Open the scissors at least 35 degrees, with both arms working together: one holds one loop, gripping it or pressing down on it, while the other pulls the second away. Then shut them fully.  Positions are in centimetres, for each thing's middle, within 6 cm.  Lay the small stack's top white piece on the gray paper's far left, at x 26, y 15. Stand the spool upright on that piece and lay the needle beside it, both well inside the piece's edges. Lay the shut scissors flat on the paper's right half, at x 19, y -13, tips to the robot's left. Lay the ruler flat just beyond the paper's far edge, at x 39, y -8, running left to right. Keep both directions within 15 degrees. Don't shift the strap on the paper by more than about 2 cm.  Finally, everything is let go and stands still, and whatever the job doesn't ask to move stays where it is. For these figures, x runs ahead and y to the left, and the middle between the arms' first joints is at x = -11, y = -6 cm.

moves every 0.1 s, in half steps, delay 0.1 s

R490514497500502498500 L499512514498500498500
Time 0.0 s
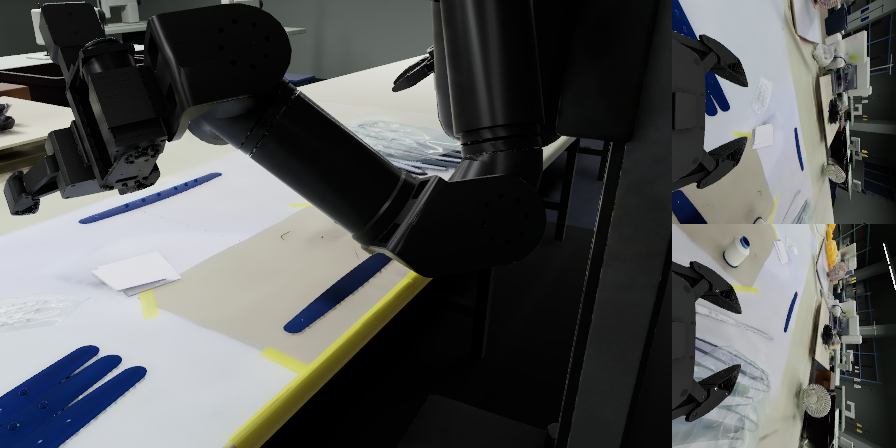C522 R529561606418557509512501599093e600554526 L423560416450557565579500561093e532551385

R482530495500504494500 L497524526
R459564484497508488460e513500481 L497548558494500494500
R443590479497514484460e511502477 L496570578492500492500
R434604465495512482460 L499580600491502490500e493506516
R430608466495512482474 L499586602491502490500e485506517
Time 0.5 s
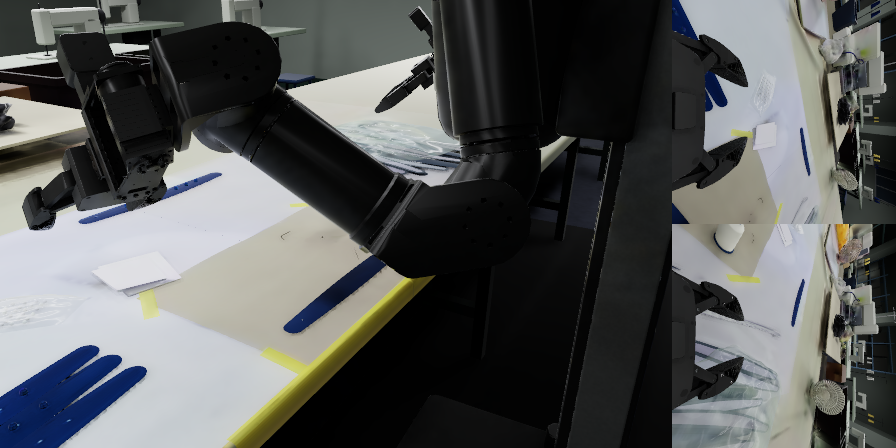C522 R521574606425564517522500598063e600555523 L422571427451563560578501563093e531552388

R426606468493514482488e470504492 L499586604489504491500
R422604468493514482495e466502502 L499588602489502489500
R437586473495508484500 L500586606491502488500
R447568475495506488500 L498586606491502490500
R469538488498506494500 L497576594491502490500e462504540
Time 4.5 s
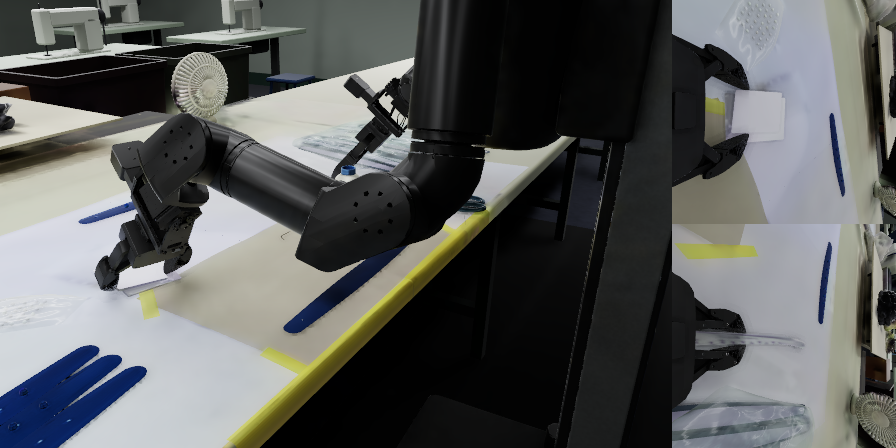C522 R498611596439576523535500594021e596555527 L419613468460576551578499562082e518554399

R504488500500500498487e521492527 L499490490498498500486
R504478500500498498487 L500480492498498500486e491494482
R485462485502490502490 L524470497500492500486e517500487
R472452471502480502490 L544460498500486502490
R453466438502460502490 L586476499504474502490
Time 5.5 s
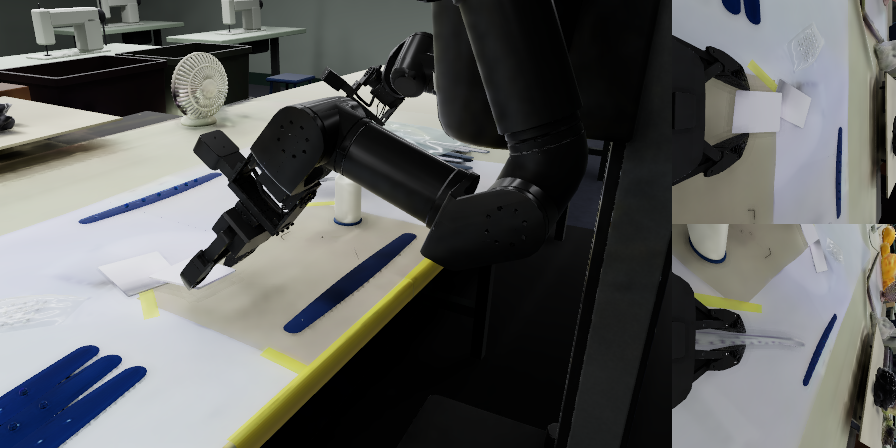C522 R483604570437577488482501598021e597548545 L450609462445577532550501586081e552554403

R428500396502436502490 L554516493502486500490
R431500398502436500490 L524518503502494500490
R429500400502436500490 L504510504e489498475
R429500400502436500490 L500504506e478500469
R433502407502442502490 L492498500
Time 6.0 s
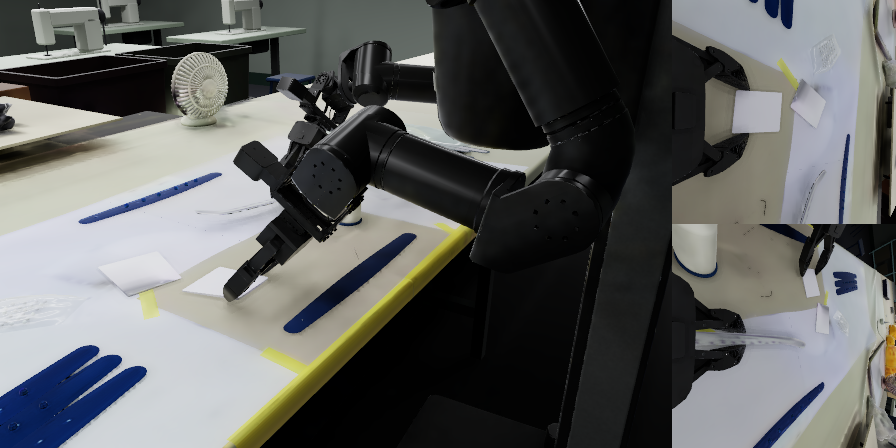C522 R467606541455577454430501571021e579543555 L461613461442577526542500591081e561549396

R438504417502448502490 L492496502
R457514450502466500490 L494496502e481500477
R473518475502484500490 L494496502e474500469
R490520497 L492496502
R496514500 L496496504
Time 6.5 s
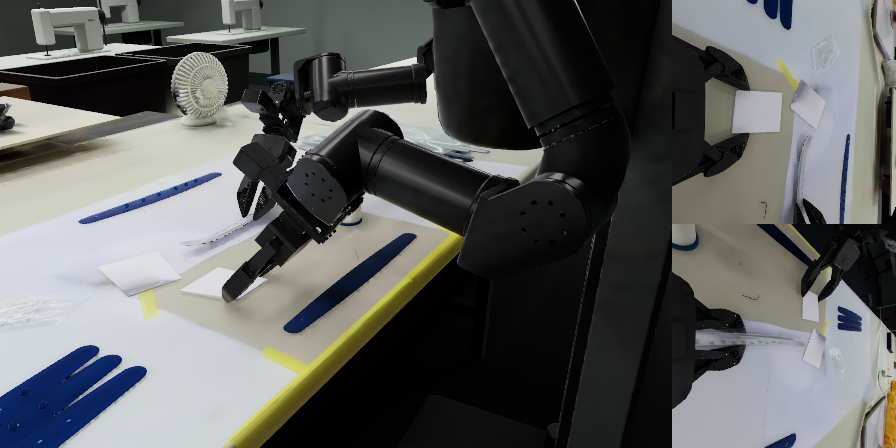C522 R457609526471577443411501545021e558538552 L460613460442577526542501591081e557549391

R496506504 L498498504
R494500502 Le470496464
R496500502 Le470496464
L498500496
hold
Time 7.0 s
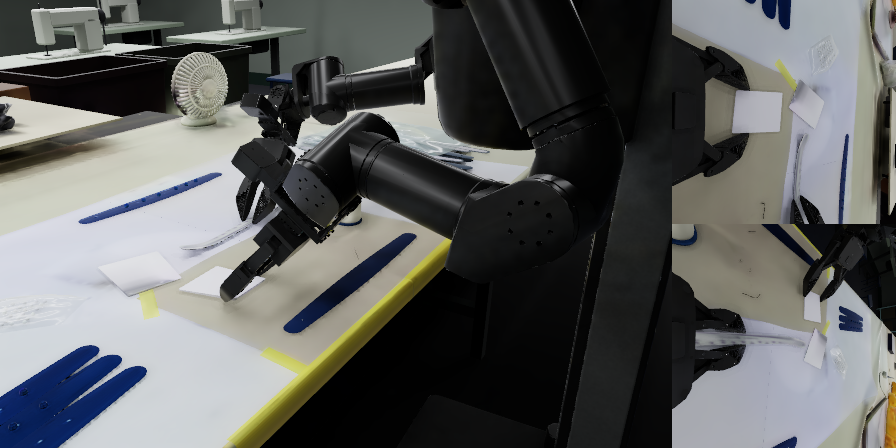C522 R456611526471577442411501545021e556537551 L460613461442577526542501591081e554549388

hold
hold
hold
hold
hold
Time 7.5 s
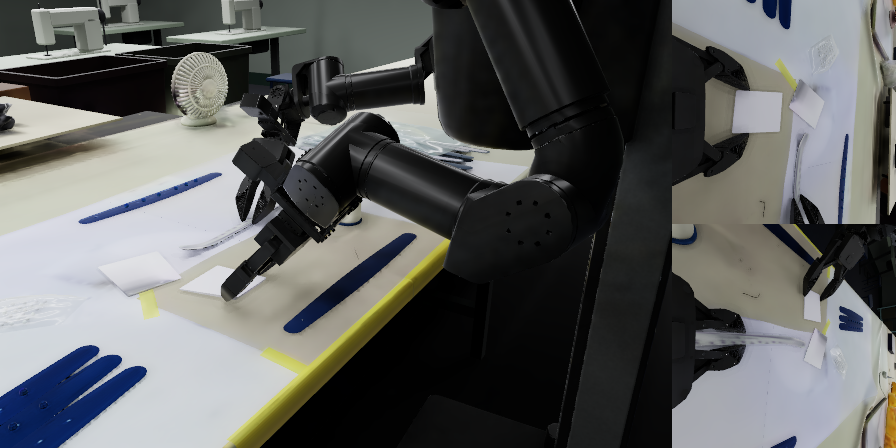C522 R456611526471577443411500545021e556537551 L460613461442577526542500591081e554549387

hold
hold
hold
R500498500500500500519 L498500500500500500514
R500498500500500500519 L500500500500500500513
R500492500500498500516 L500494500500500500511e483496481
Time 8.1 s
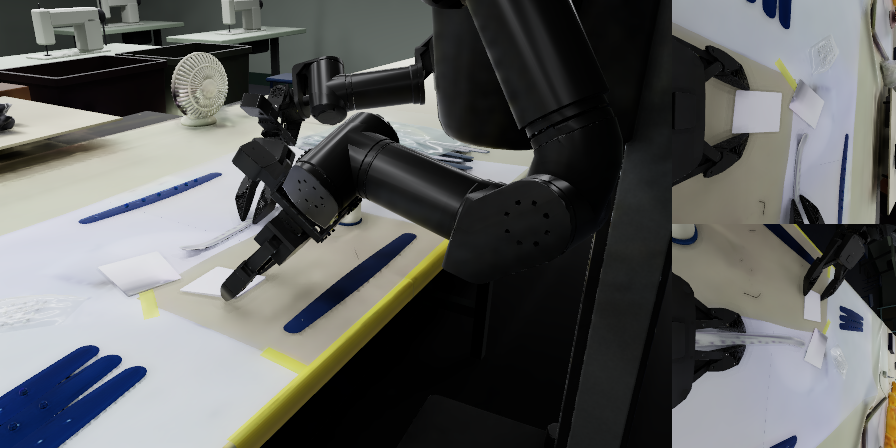C522 R456611527471577443411500545033e557537552 L460613461442577527542500591087e553549386

R500486498500498500507 L500488500500500500506e479496475
R510472507500504502500 L502468502500506500500
R523460515500508502500 L510450507500508500500
R556468537500518500487 L537452520498524500460
R581480552502526500487 L568466536498542496460
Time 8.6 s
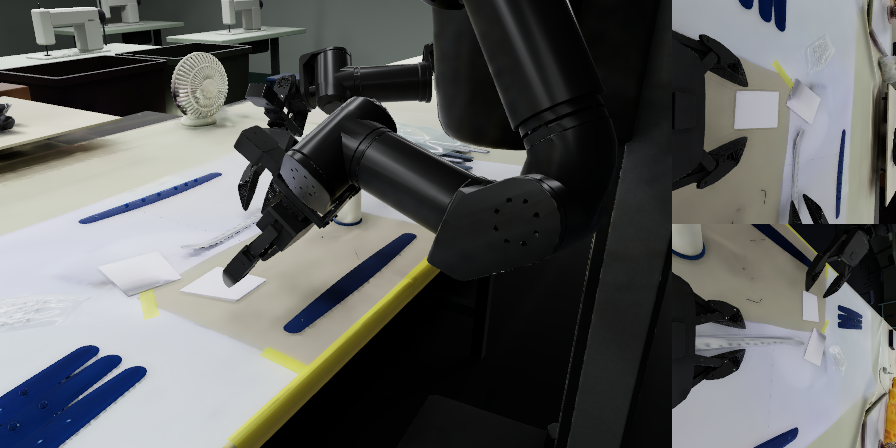C522 R460605530469577445413500549038e564538555 L463607462444578529547500588091e549548382

R600492565504532498489 L599482547496556494460e451478441
R603494563502532498500 L613488552494564494460
R606494565502534498500 L619492556492568494462
R608496568502534496500 L615490556494568496472
R608496566502534496500 L613490556494566496485
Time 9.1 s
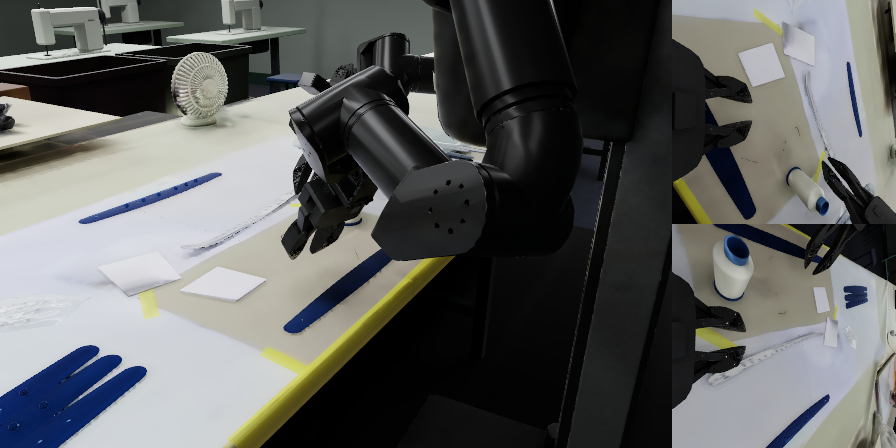C522 R484603547456580459431500573026e595540559 L489603475469582549584500554028e536545373

R608496570502534498500 L613492554492566498495
R611496560502534496500 L587490548496550500500
R615498556502536496500 L562492535496536500500
R620496530502534496500 L531496516498520500500
R629498513502534494500 L511496509502506500500e468494504
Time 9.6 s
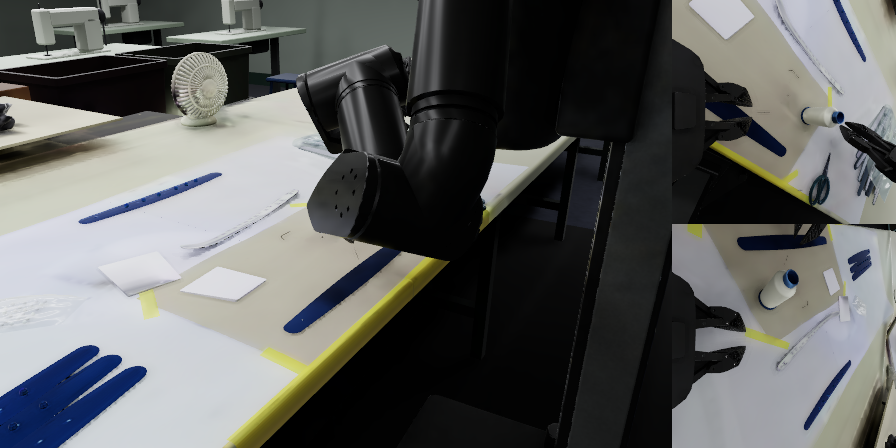C522 R511602563448582476457499590026e622535552 L511602485493585552599500513019e519546378

R630496497500534496500e604480392 Le474490495
R632498497500536496500e596474377 L496504498
R636498497500536494500
R636496499500536494500
R634496499500536494500 Le476492499
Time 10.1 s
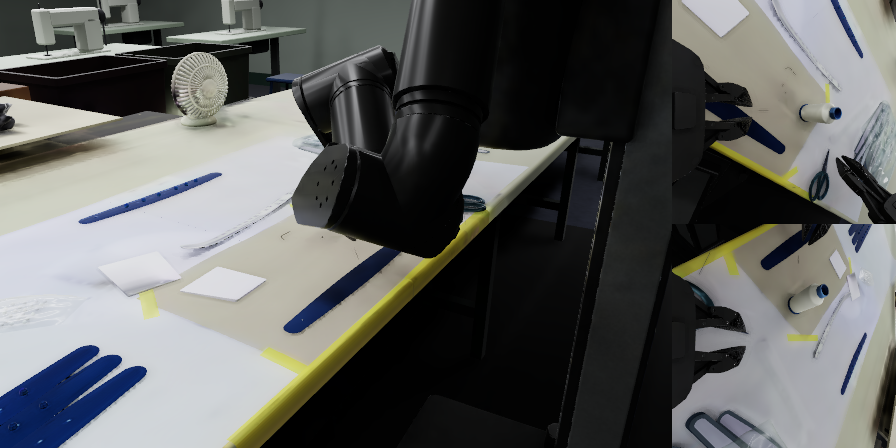C522 R543602563447584493486500599026e646528526 L511602486494585553599500511019e514545378

R636498499500536492500 Le470490500
R620498500500532494500 L494502496
R606498498500528496500
R570498500500518496500
R540498500500510496500e520458497 Le470488500
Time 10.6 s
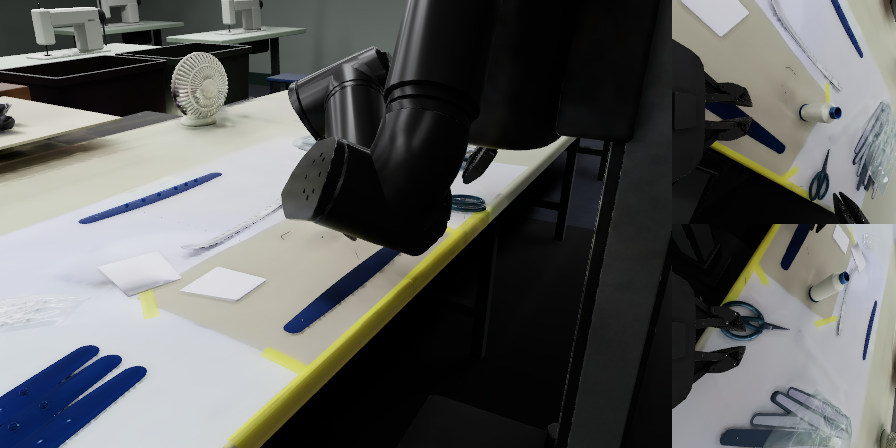C522 R571601563450586507513500599026e655515500 L511602486494585553599500511019e512544378

R512496501e517470513 Le470488500
R508498500 L494504498
L500500500
hold
hold
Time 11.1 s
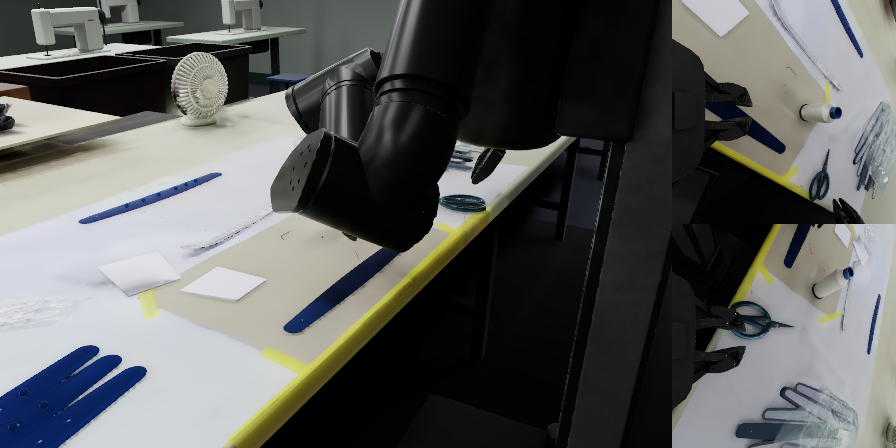C522 R574601563451587508516500599026e657511500 L511602486494585553599500511019e509543377

hold
hold
hold
hold
L496508508
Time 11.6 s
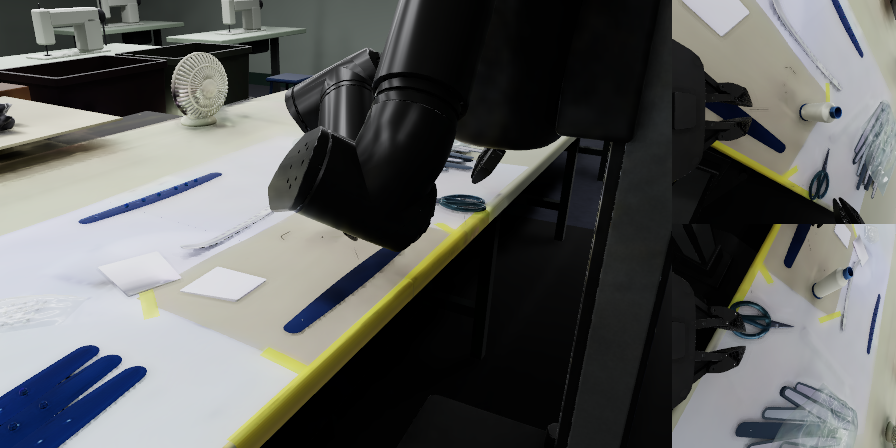C522 R574601563451587508516500599026e657510500 L511602486494585553599500511019e508543377

L495516516
L491528528
L492538536500498498500
L495536526
L501530516
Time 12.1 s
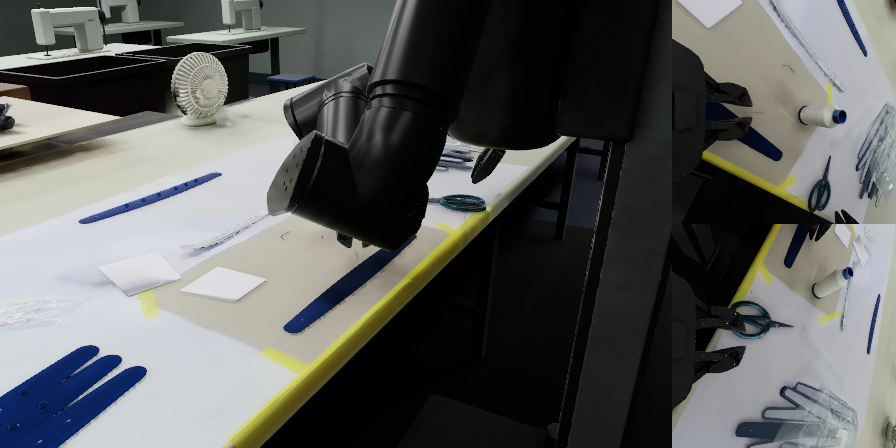C522 R574601563451587508516500599026e657510500 L509608491493585552599500513019e507544381

L502520506e486496505
L502512502e488496503
L500506498
L500504498
L500504498
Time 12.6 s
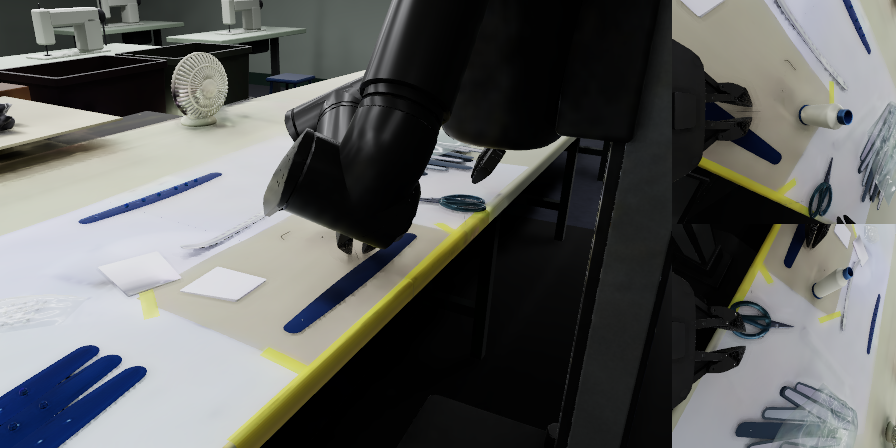C522 R574601563451587508516500599026e657510500 L509611493494585553599499513019e506544382

L500504498
L500504498
L500504498
L500504498
L500504498
L500504498
L500504498
L502504498498498500482
L502502498498498500482
L504502496498500500489
L506502496
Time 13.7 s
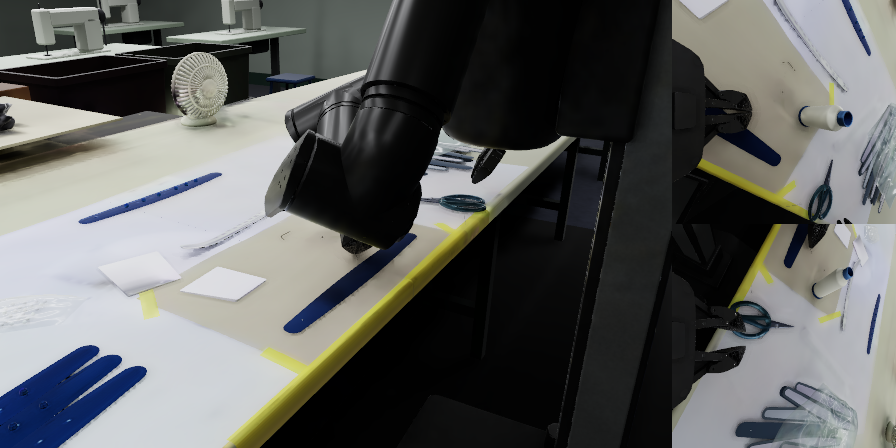C522 R574601563451587508516500599026e657510500 L509611493493585553599500513000e506545383

L504500498
L504500498
L500486496500502500500
L496472494
L463466480502512502500
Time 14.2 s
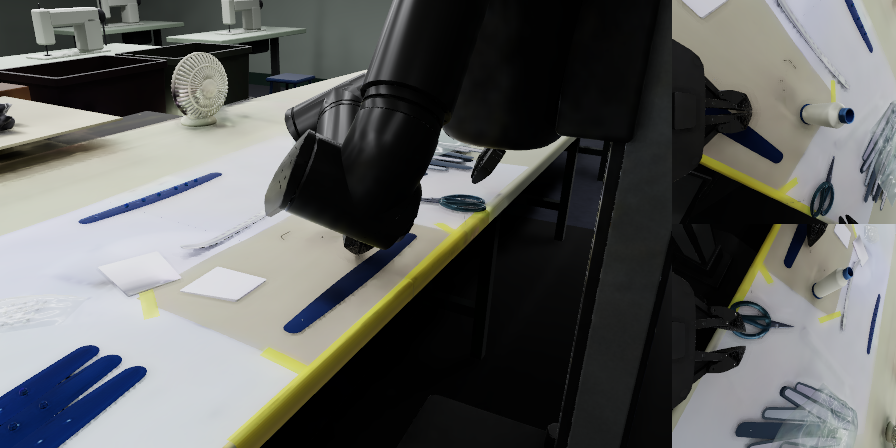C522 R574601563451587508516500599026e657510500 L510610492494585552599500512000e504543382

L436466465502522502500e418430456
L393478446502530506500e401392439
L385488438502538506500
L378498422498538506500
L384500422498538504500
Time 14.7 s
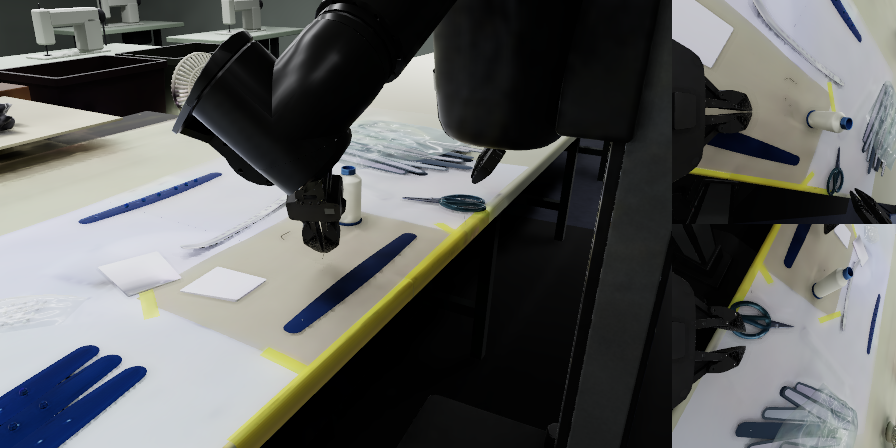C522 R574601563451587508516500599026e657510500 L493605480510584553599498485000e489524371

L382502424498538506500
L384502424498536504500
L403506439500528504500
L417512454500520504500
L457516478500512502500e502514506
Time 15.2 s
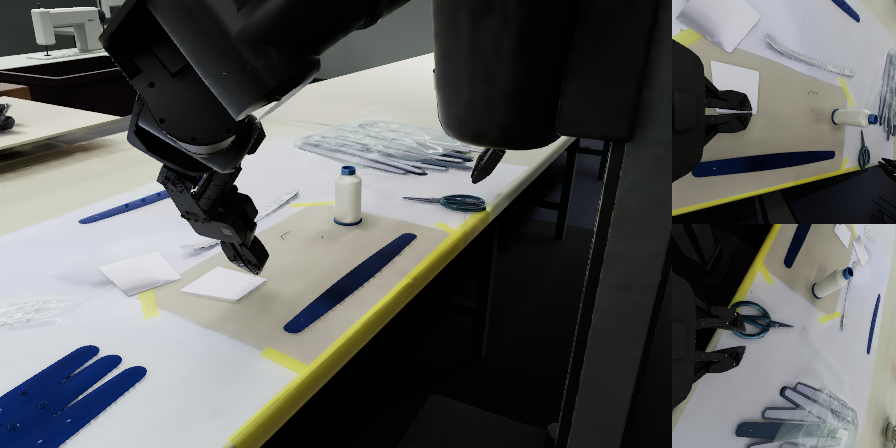C522 R574601563451587508516500599026e657510500 L468607462525585547589499454000e484509364

L478518497e504520508
L500510508
L498502506
L496496508
L496496508
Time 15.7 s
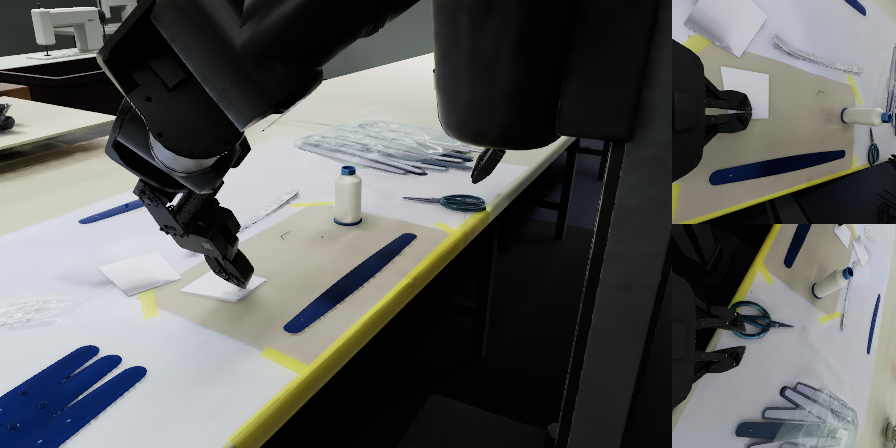C522 R574601563451587508516500599026e657510500 L464610460526585545588499452000e484511365

L496496508
L496496508
L498496506
L498498504
L500498504
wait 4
L498498500500500500514
L498498500500500500512
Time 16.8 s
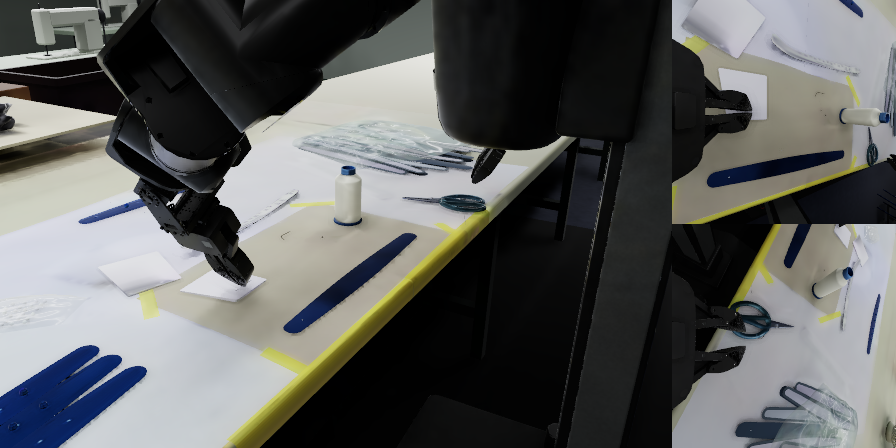C522 R574601563451587508516500599026e657510500 L464610461526585546587500451001e484511365

L500494500500500500510
L502488498
L509470510
L515458523502498498500
L537456558508496496540
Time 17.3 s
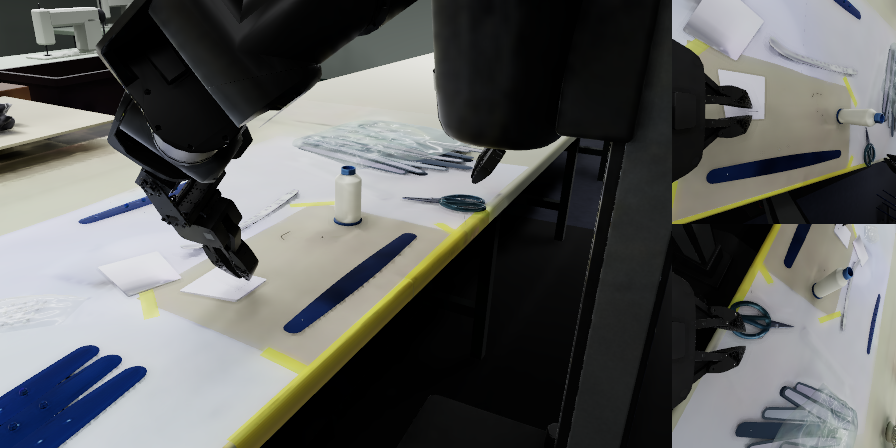C522 R574601563451587508516500599026e657510500 L465606462526585546588500452012e484510365

L552464579508494496540
L571466600512494495540
L574466606512494495539
L578468604512494493527
L576468608512494495516e515576555
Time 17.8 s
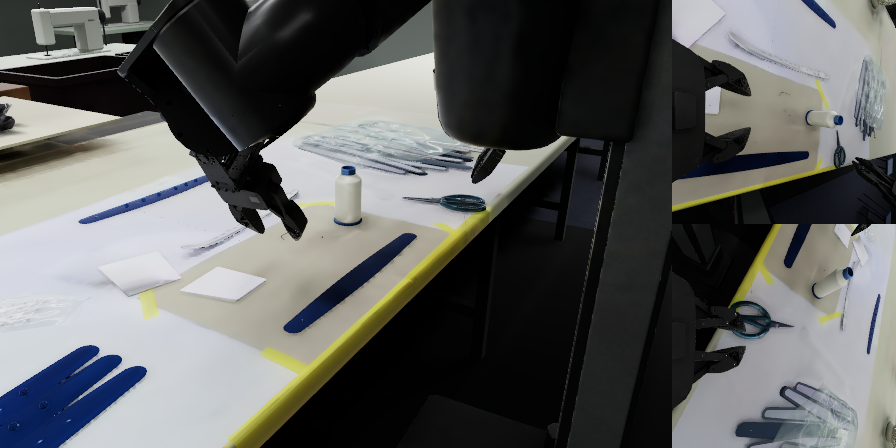C522 R574601563451587508516500599026e657510500 L479598483525580554591500458067e483518371

L576468608512492495506e521582565
L582468610514492493500
L577470602514494493500
L575472598512494493500
L560482571508496494500
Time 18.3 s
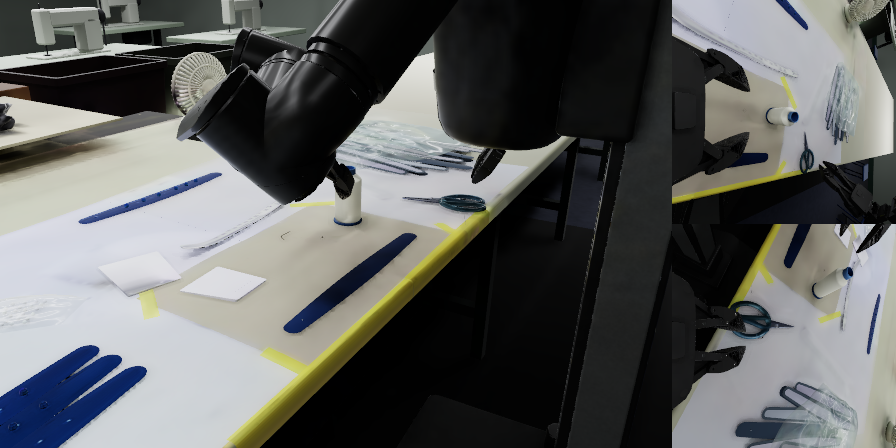C522 R574601563451587508516500599026e657510500 L496590510522573564594501466078e487534387

L545486548506498496500
L519500519e519520519
L512502505e514512507
L506504498
L504502498
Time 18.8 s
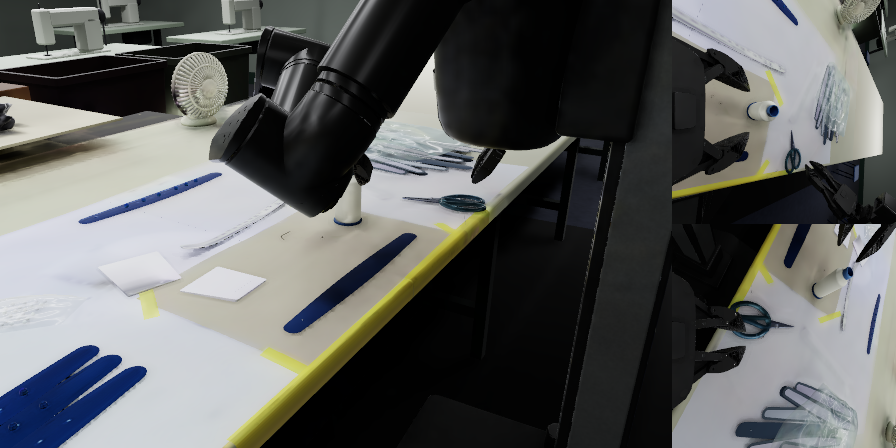C522 R574601563451587508516500599026e657511500 L503588519523571567595501467078e491541396

L502502498
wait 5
R494508498 L503510510
R486518499 L505518520
R474534497500498500500e500512536 L512532539
R468542498e498516546 L513542553
R480538495 L517540551
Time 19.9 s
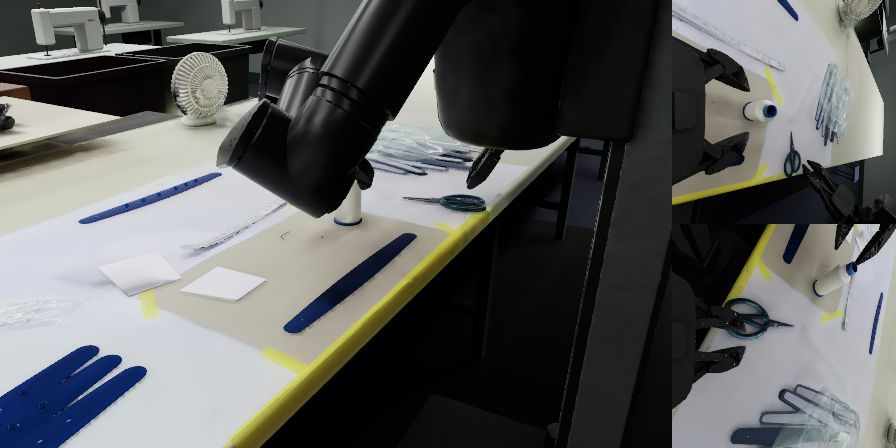C522 R571606563451587509516499599026e657512503 L504593524523571567595500467078e492543400

R488528497 L514532545
R494516500 L508516532
R496508500e505494518 L505508520
R498502500e505492516 L501502510
R502502498 L500500504
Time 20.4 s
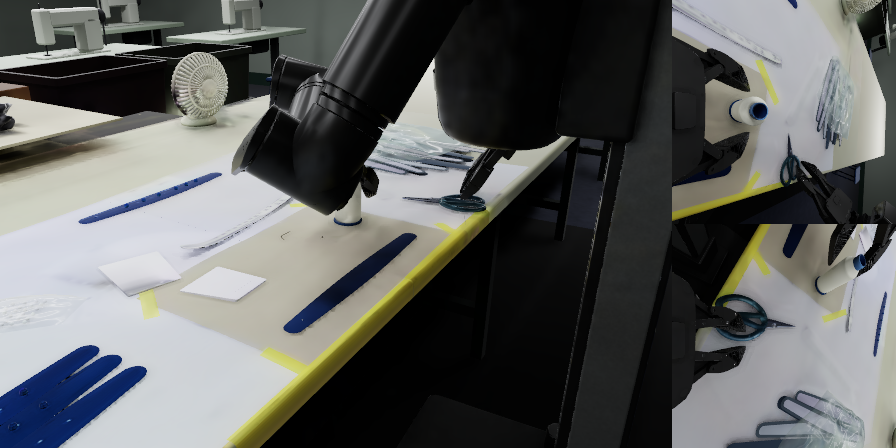C522 R569610563451587508515499599026e656514508 L507599531523571567594500467078e494545407

L498498502
hold
hold
hold
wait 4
R500500500500498500474 L500500502500500500460
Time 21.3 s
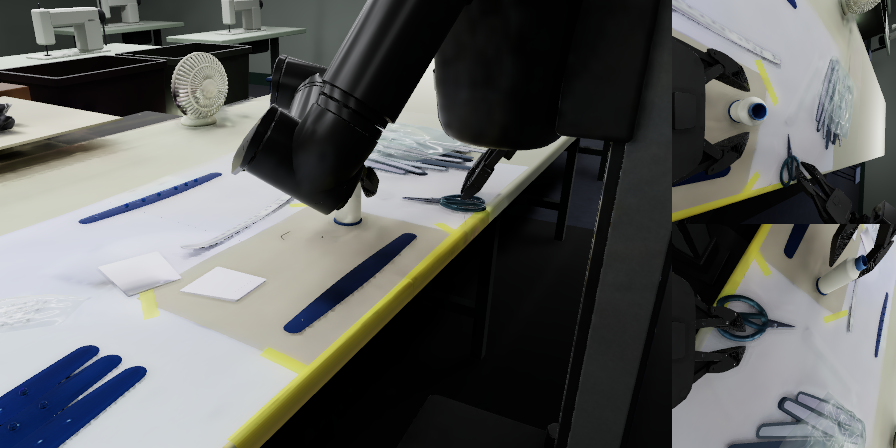C522 R569610562451587508515500599026e657514508 L507598532523571567594500467078e493545408

R500500500500498500474 L498500502500500500460
R500500498500500500483 L498500500500500500465
R500500498500500500492 L498502500500500500483
R500490498500500500491e507486510 L498498500500500500486
R500480500500500500491e511480511 L498496500500500500485
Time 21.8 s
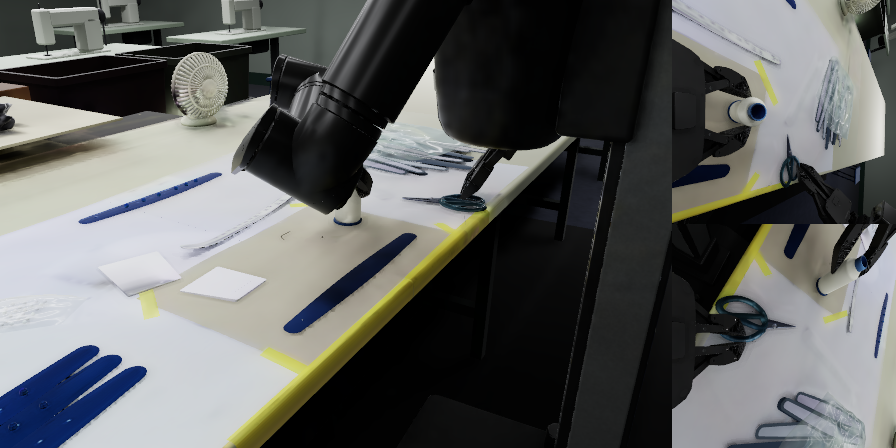C522 R569610562451587508515500599009e657513510 L507598532523571567594500467052e493545408

R482468493500488500491 L491482490500500500485
R461462484502476500491 L485468481
R424472466502456502491 L458468454500502500490
R401488451500444502491 L440476429
R385496442500438502491 L417490410500502502490
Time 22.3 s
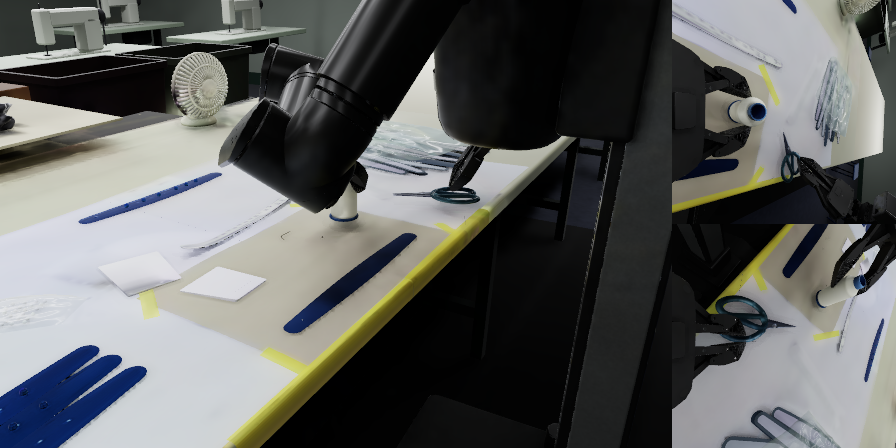C522 R557604555451587494487500599009e654512527 L500593523524571566594499466052e490541399

R383500440500434502491 L419494402
R383500440500434502491 L416502394500502502490e499454400
R383500446502434502491e383540632 L418500394e505452410
R383500446502434502491e366542609 L418502394498502500490
R379500446502436502491 L414504392
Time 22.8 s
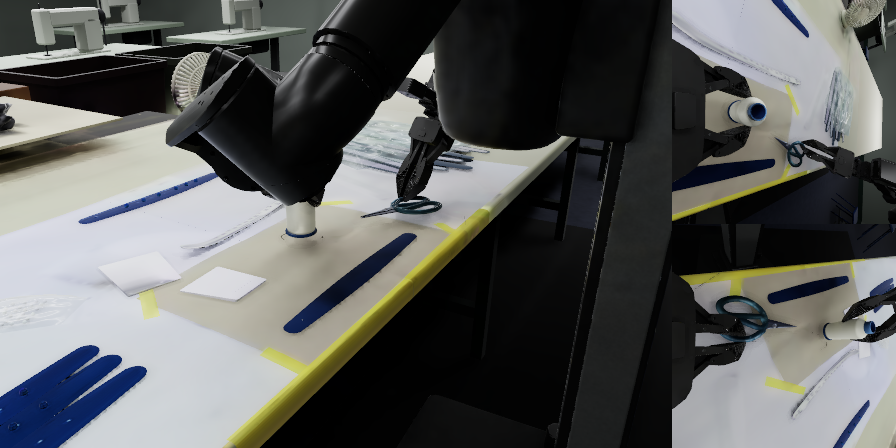C522 R532605541461587469439501579009e635520557 L483592501527570566593500462052e488530379

R379498448502436502491 L414504394498502500490
R377496448500434502491 L416504394
R394502458500446504491 L414504396498500502490e510458455
R412510469502460504491 L418504396498502502490e512468465
R453520482502478500491 L438512419
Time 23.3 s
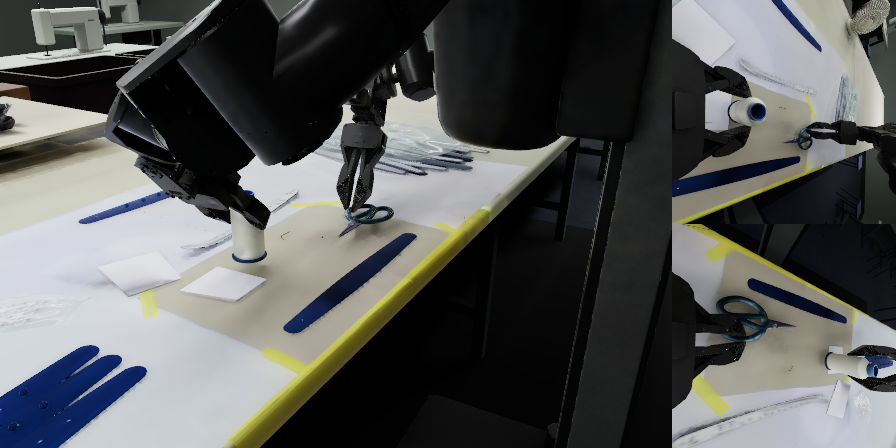C522 R505606528482586453407500537009e601532568 L463592476529570565591500459052e488517365

R476522493502490500491 L451518441
R496518500 L478522471
R498510498 L491526488
R498504500 L502516500
L504508500
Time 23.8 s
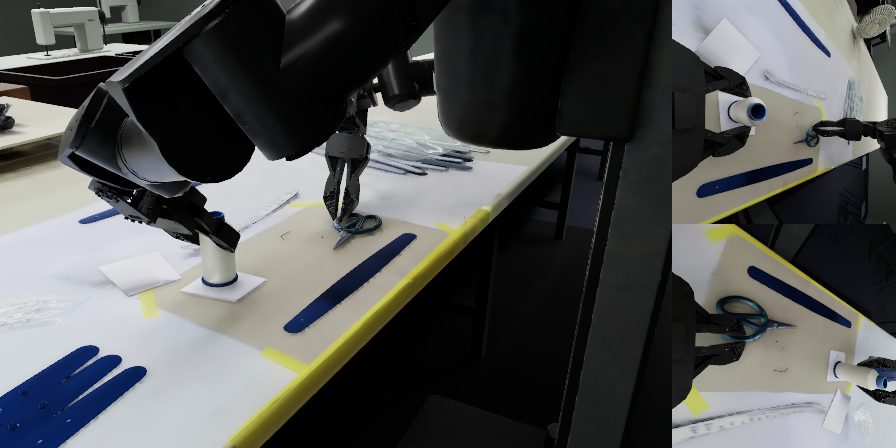C522 R501610526485587453405500530009e593535566 L455597466528571564591500459052e489516363

hold
hold
hold
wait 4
L500500500500500500527
L500500500500500500527
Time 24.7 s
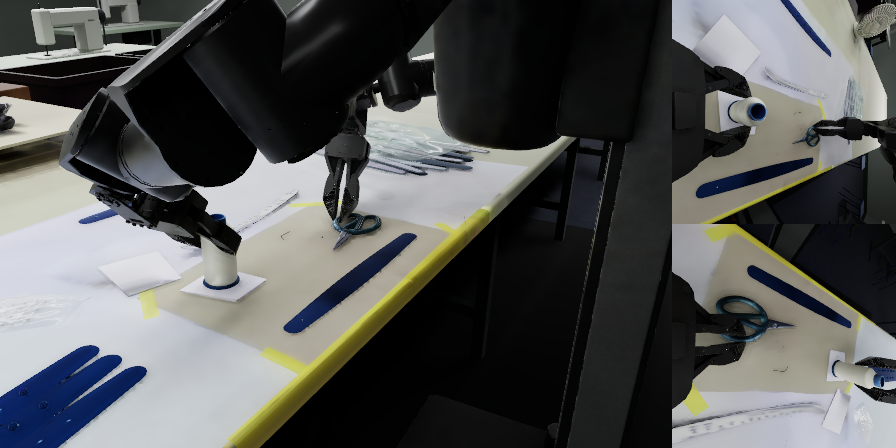C522 R501610526485587453404500530009e593535566 L455597466529571564591500459053e489516363

L500492500500500500523
L500484500500500500510
L500452500
L500426500
L515424515
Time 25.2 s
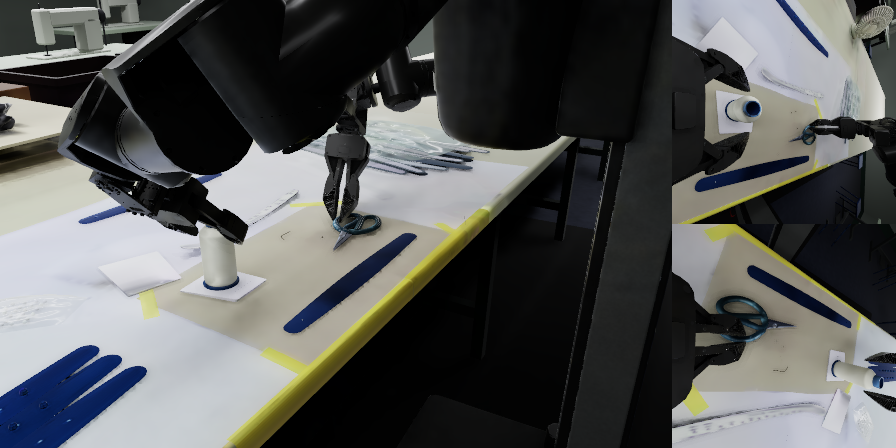C522 R501610526485587453404500530009e593535566 L456591466529571565591499459078e489514362

L534436530498504502500
L567464555498508502460
L582484574498508504460
L602496583498508502460
L603496587498508502460e503572548
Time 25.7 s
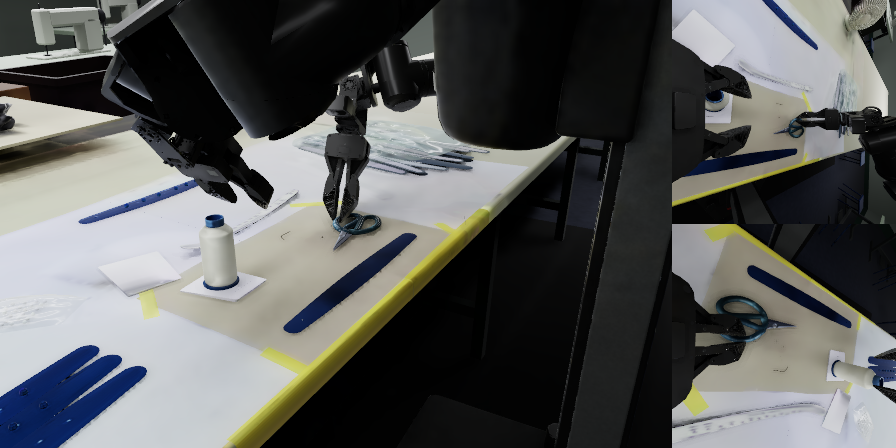C522 R501610526485587453404500530009e593535566 L469582477530573562590500457047e487513363

L603506585498508502466e507580560
L605514587500508500477
L598532581500508500491
L594546577500508500500
L596556573498508500500
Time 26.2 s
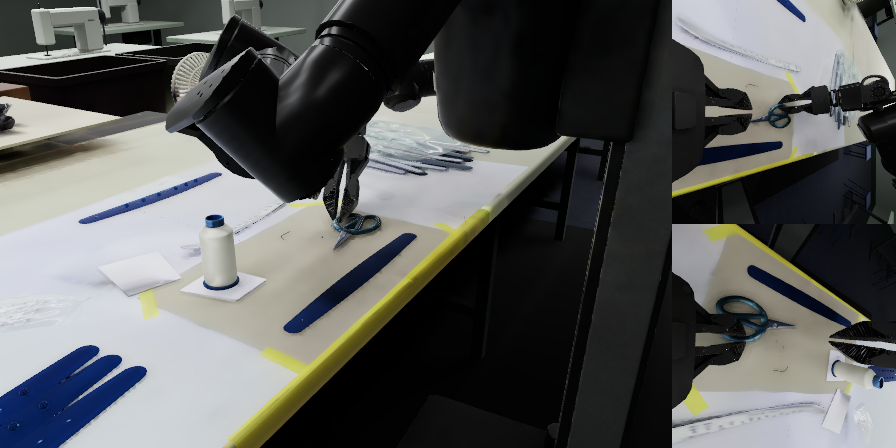C522 R501610526485587453404500530009e593535566 L493587497532575558588500452005e489531379

L594560573496506500500
L590558571496506500500
L586558570498506500500
L563556555498506502500e533538562
L544552538e530528546
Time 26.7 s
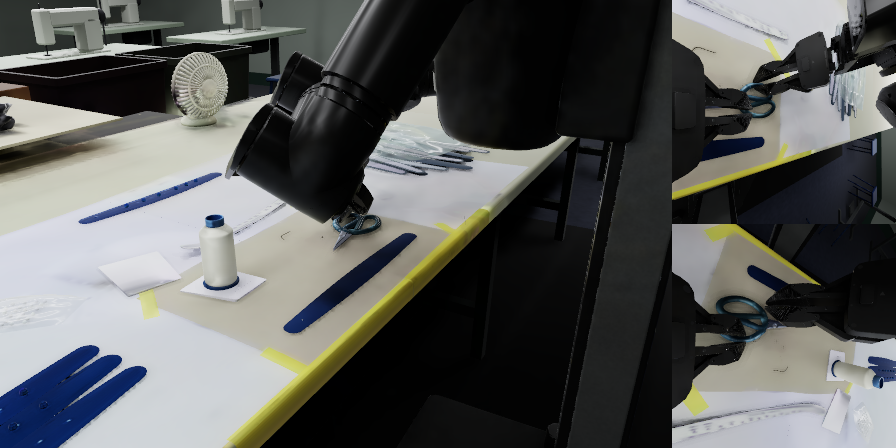C522 R501610526485587453404500530009e593535566 L514602515533576555585501448005e493543397

L523540519
L508528506
L498516500
L500508500
L500504500
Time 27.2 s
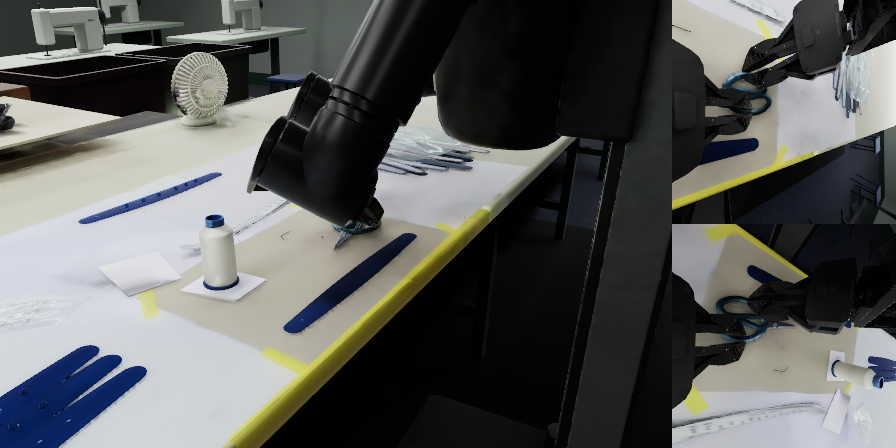C522 R501610526485587453404500530009e592535566 L518609519534576555584500446005e497547402

L498504498
L498504498
L498504498
L498504498
L498504498
L498504498
L498504498
R496500500500494500491 L498504498
R490500499500486500491 L498504498
R480500495500470500491 L498504498
R474500493500458500491 L498504498
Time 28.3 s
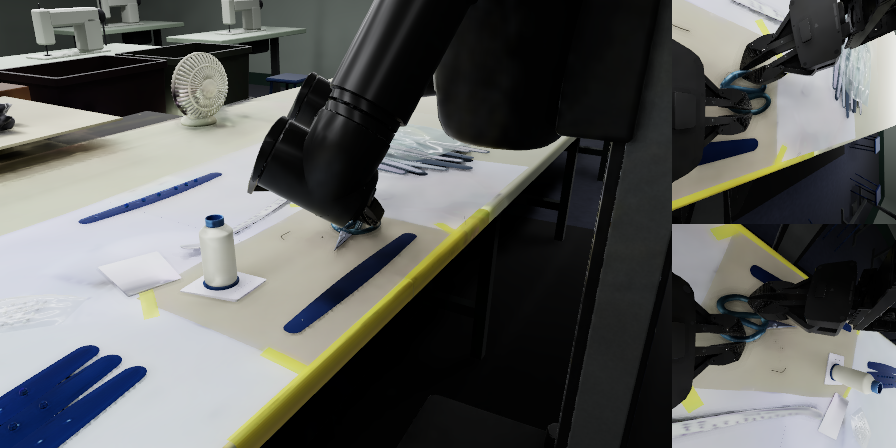C522 R499610526489587452402500522009e588535566 L519609520534576555584501446005e497547403

R469500490500452500491 L498504498
R467500486500448498491 L498504498
R469500484500448498491 L498504496
R471500481500448500491 L498504496
R475500483500456500491 L498504496
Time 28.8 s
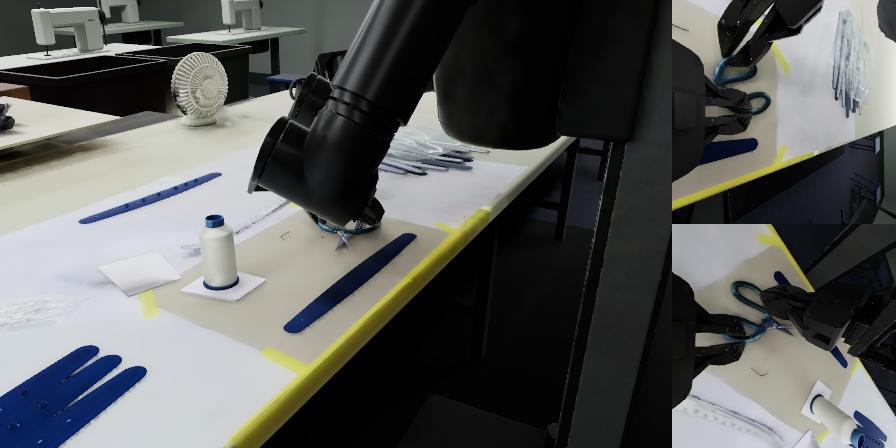C522 R492610523511587451403499476009e567533563 L519609520534576555584501446005e497547403

R479500485502464498491 L498504496
R487500491502480498491 L498504496
R494500496500492500491 L498504496
L498504496
Re494490506 L498504496
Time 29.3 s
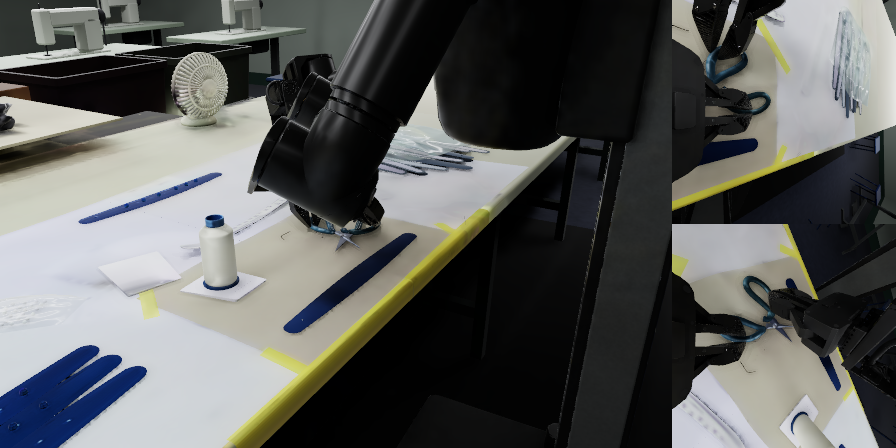C522 R489610520522587455411500455009e553531557 L519609520534576555584501446005e497547403

Re496492506 L498504496
L498504496
L498504496
L498504496
L498504496
L498504496
R502500504500508500491 L498504496
R504500508500516500491 L498504496
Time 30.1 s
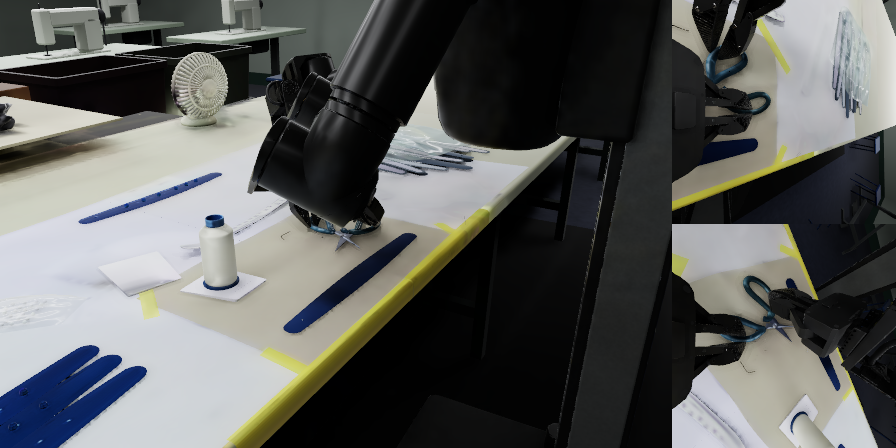C522 R489610520522586455410500456010e554530559 L519609520534576555584501446005e497547403

R513500513500530500491 L498504496
R521500519500542502491 L500504496
R531500518500548502491 L500504496
R533500516498552500491 L500502496
R537500512498552500491 L500502496
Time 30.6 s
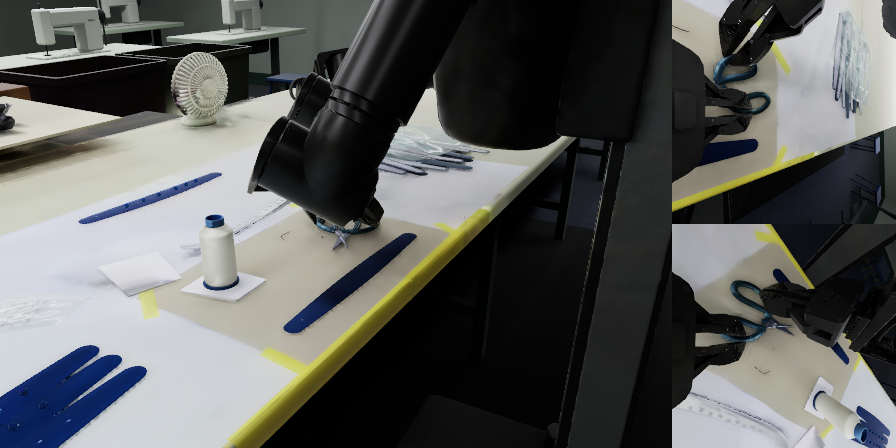C522 R493610524505587451401500489010e571532565 L518609520534576555585501447005e497547403

R539500510500550500491 L502504496
R538500504500546500491 L502504496
R536500502498542500491 L502504496
R528500499498528500491 L502502496
R520500497498516498491 L502502496
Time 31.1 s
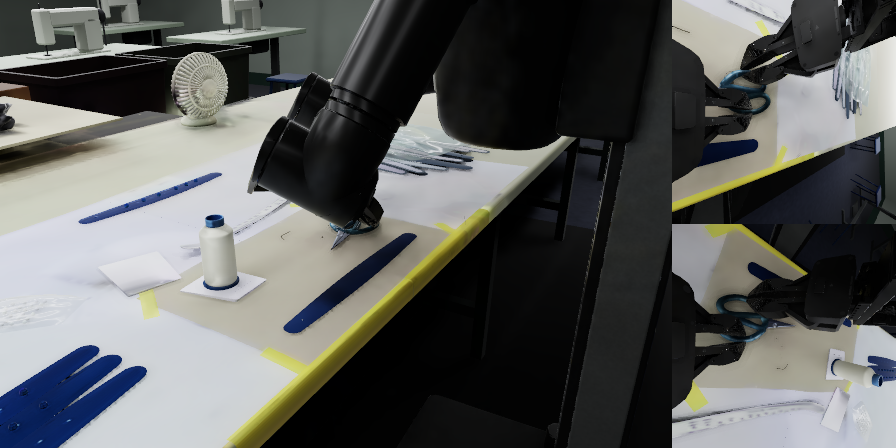C522 R500610527484587453405499531009e591533568 L518609520534576555585501447005e497547403

R514500495498506498491 L502502496
R510500493 L500502496
R508502494 L500502498
R508502494 L500502498
R508500494 L500502498
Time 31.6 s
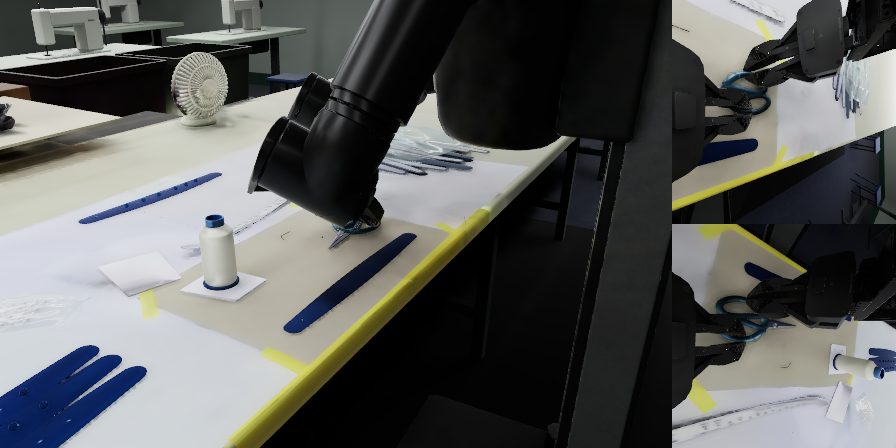C522 R501610527481587454407498536009e595533568 L518609520534576555585501447005e497547403

R508500494 L500502498
R508500494 L500502498
R508500494 L500502498
R508500494 L498502498
R508500494 L498502498
R506500494498500498517
R506500494498500498517
R506494494500500498515 L496486496
R498486498500500502506 L496470494
R501464510 L483448475500500500540
